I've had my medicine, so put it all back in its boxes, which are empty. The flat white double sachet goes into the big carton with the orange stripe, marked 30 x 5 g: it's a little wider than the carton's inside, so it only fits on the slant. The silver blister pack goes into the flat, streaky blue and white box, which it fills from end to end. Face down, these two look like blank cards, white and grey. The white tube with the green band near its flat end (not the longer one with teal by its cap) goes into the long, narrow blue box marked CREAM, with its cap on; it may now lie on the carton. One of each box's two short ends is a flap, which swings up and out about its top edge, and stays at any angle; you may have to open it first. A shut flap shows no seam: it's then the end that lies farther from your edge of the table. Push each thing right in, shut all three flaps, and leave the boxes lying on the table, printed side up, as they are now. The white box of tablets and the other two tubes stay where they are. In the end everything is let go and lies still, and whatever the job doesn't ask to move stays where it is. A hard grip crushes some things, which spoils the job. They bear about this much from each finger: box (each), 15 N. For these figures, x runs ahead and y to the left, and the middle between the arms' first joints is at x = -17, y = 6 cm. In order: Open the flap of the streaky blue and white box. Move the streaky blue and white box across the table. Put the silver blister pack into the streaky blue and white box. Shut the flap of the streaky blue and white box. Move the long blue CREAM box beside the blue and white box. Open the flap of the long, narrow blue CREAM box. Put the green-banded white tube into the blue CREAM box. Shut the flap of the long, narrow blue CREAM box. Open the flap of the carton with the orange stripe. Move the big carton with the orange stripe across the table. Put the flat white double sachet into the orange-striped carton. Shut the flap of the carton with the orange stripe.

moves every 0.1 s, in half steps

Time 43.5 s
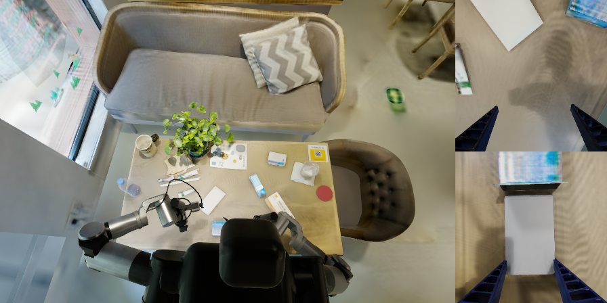C567 R528832274460592501502500600060e599758228 L445815289516599505530500405094e386717255

hold
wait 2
R494500504500498500500
R490500505
R484500505
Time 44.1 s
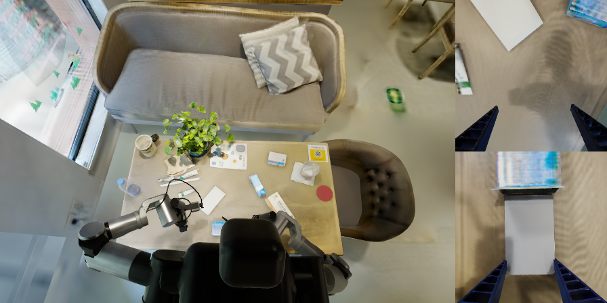C567 R526832275460592501502500600060e598759229 L445815289516599505530500405094e386717255

R480502502
R476502502
R476500500
R464502501
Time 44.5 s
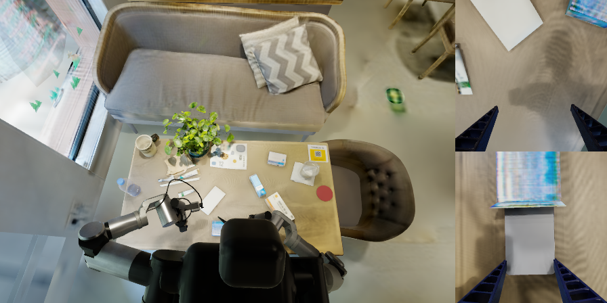C567 R521832275460592501502500600060e594761231 L445815289516599505530500405094e386717255

R454504500
R468502499
R474502500
R474502502
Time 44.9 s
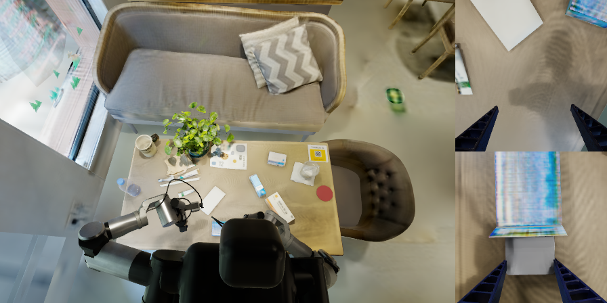C567 R514832275460592501502500600060e589764233 L445815289516599505530500405094e386717255

R470500500
R478502500
R486502501
R490502499
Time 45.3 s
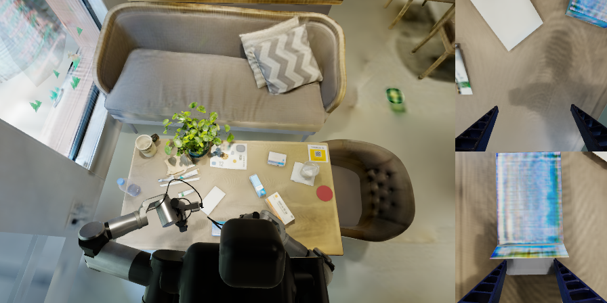C567 R510832275460592501501500600060e585765234 L445815289516599505530500405094e386717255

R490502501
R488502501
R488502501
R488500499
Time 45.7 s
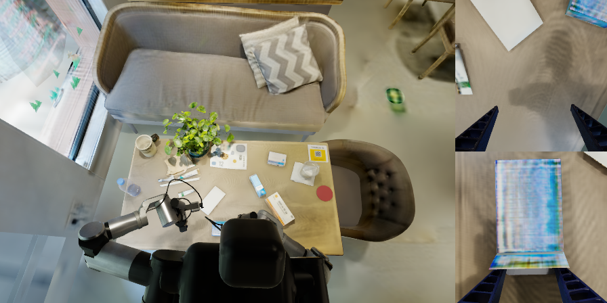C567 R508833275460592501502500600060e583766235 L445815289516599505530500405094e386717255

R488500499
R494502502
hold
hold
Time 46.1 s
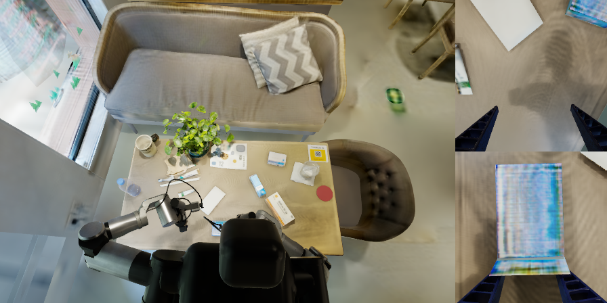C567 R506833275460592501501500600060e582766235 L445815289516599505530500405094e386717255

hold
hold
R500500500500498500514
R500500500500498500511
R500500500500500500507
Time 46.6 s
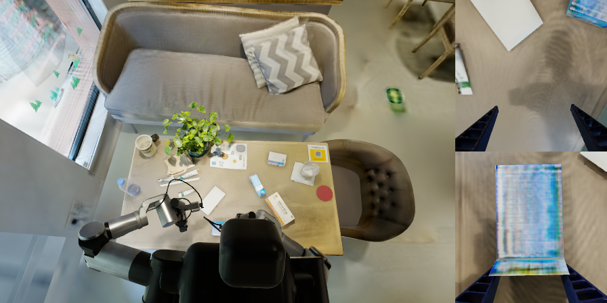C567 R506833275460592501501500600070e582766235 L445815289516599505530500405094e386717255

hold
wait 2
R522500498
R544500498
R546504502499502492500
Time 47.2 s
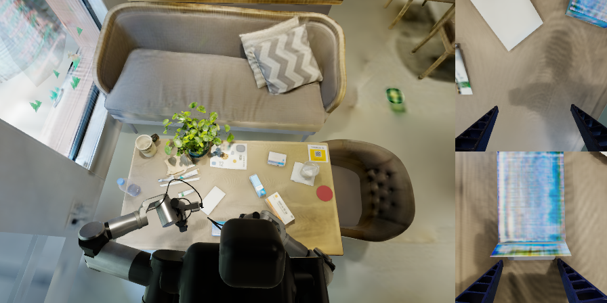C567 R512833275462592500501500600070e586765234 L445815289516599505530500405094e386717255

R532506503499504486500
R514502503501502492460
R502500498500500498460
R500500500500500500460
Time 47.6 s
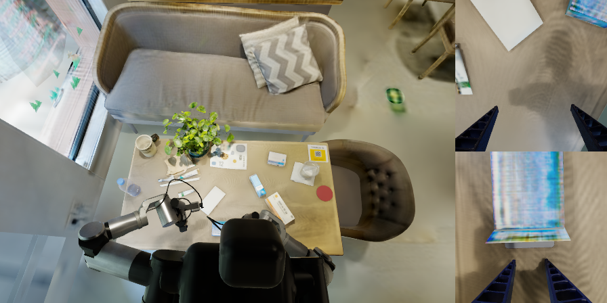C567 R515834275466594501502500600038e586765234 L445815289516599505530500405094e386717255

R500500500500500500462
R500500500500500500475
R500500500500500500492
hold
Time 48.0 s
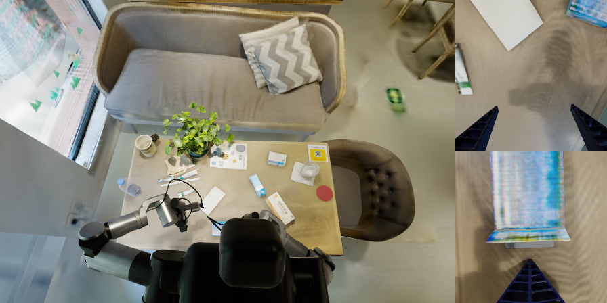C567 R515834275466594501502500600000e586765234 L445815289516599505530500405094e386717255

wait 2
R496500500
R494502500
R488502501
R484500501
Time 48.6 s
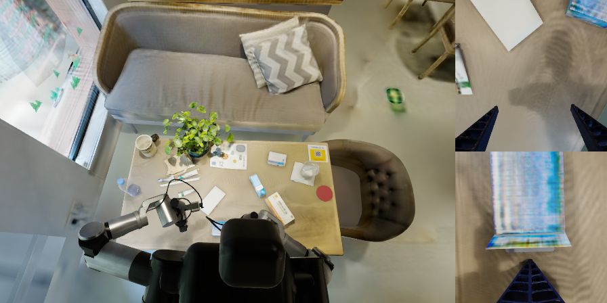C567 R513834275466594501502500600000e585765235 L445815289516599505530500405094e386717255

R478500500
R478502500
R482500501
R486500501
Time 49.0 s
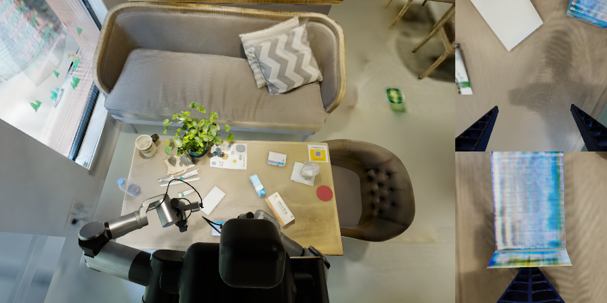C567 R509834275466594501502500600000e581766236 L445815289516599505530500405094e386717255

R488500501
R488500501
R490500501
R490500501
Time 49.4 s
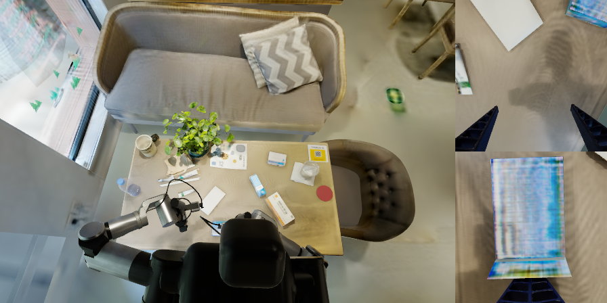C567 R507834275466594501502500600000e579767236 L445815289516599505530500405094e386717255

R490502499
R494500500
hold
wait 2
R514484501
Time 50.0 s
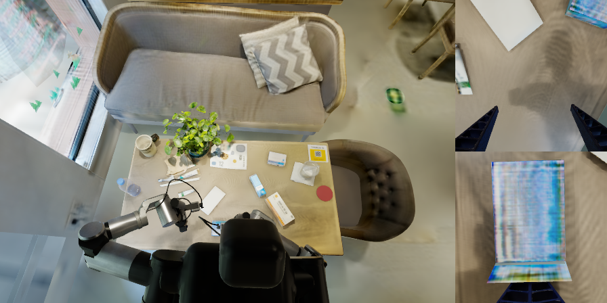C567 R506834275466594501502500600000e578767237 L445815289516599505530500405094e386717255

R526470500500500496500
R530454502
R524444500500502496500
R506446504502502494500
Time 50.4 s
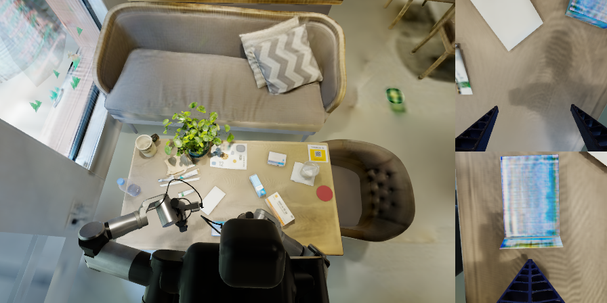C567 R511824275470595500503501600000e581766239 L445815289516599505530500405094e386717255

R488450505e494492550
R462470503e483492557
R452492504
R460504501
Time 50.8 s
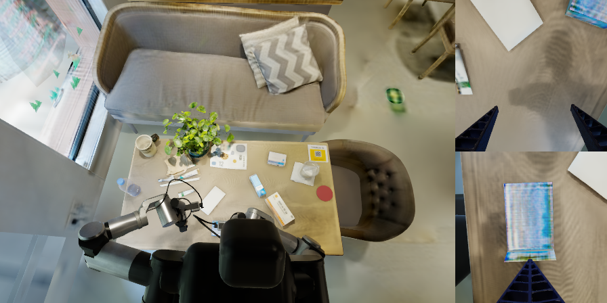C567 R505819275470595501503499600000e577766246 L445815289516599505530500405094e386717255

R478508500e489492533
R492520501e507488533
R502530502
R514526499
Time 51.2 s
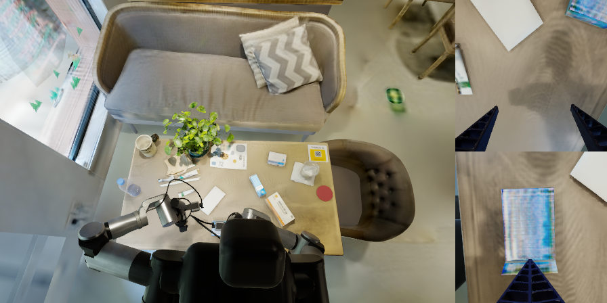C567 R502823276470595502503499600000e577764250 L445815289516599505530500405094e386717255

R520516498
R524510496e525490508
R526504498e529486510
R524510500
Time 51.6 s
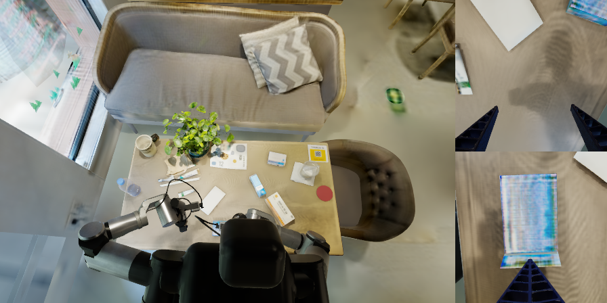C567 R507825275471596501503500600000e583762250 L445815289516599505530500405094e386717255

R520516500
R514524497
R508528499
R498526498
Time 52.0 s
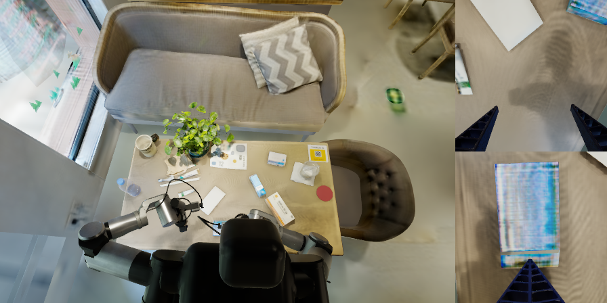C567 R509829275470595502503499600000e585762248 L445815289516599505530500405094e386717255

R492522497
R492516497
R492512497
R490508499
